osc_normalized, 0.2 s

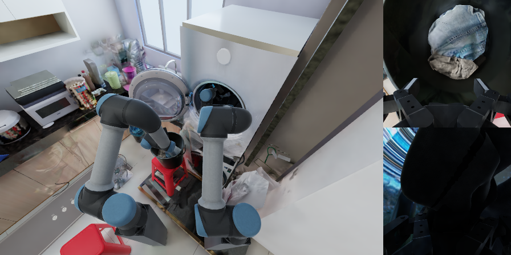R 890 -179 36, 82 -34 -46, -56 -66 -50, 40. L 576 255 -300, 14 1 -99, -90 -41 -13, 84. Camera -128 -27 752, 65 2 -76, 6 -100 3

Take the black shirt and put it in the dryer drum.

[0.001, 0.009, -0.046, 0.053, 0.033, -0.021, 0.93, 0.000, 0.000, 0.000, 0.000, 0.000, 0.000, -0.98]
